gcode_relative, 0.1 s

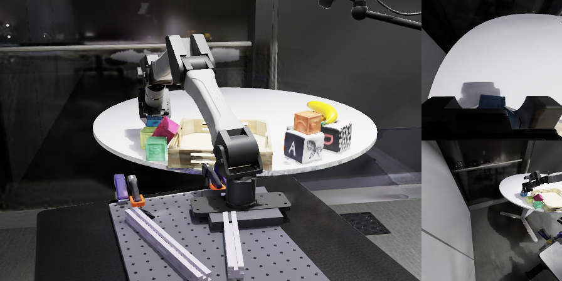R 633 147 36, 75 4 -66, 5 -100 0, 47. Camera -850 197 493, 93 -15 -33, -16 -99 0

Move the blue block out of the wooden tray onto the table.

G91 G1 X0.2 Y-0.2 Z1.0 A0.0 B0.0 C0.0 S33.1
